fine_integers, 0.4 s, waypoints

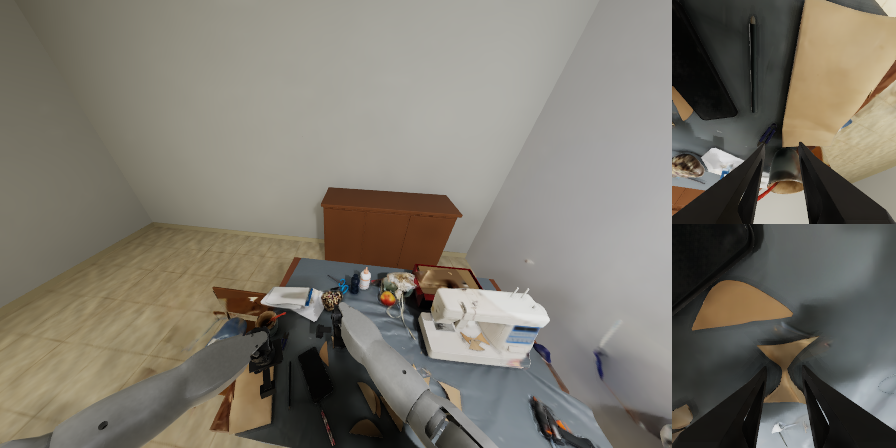R 547 25 13, 0 0 -100, 100 -1 0, 41. L 441 281 107, 17 6 -98, -34 94 0, 40. Base. Camera 152 57 882, 83 -1 -55, 0 -100 1
54744,2490,1291,22335,22078,-14,4126,44099,28100,10735,-5188,29176,427,3971,0,0,0

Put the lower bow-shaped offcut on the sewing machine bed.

54697,2501,1207,22373,22097,29,61,44104,28104,10715,-5185,29174,429,3986,0,0,-1
